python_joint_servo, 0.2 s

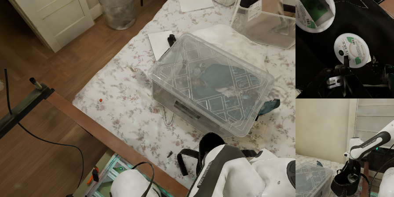R joints -19 -33 -22 -164 -19 133 -59, 259 -219 261, 1 -5 -100, -57 82 -5, 45. Camera 84 53 965, 35 24 -91, 57 -82 0
arm.servo_j([-0.336, -0.579, -0.390, -2.863, -0.332, 2.328, -1.038])
arm.gripper.move(0.045)

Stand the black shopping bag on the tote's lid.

arm.servo_j([-0.268, -0.556, -0.399, -2.635, -0.358, 2.054, -1.333])
arm.gripper.move(0.044)
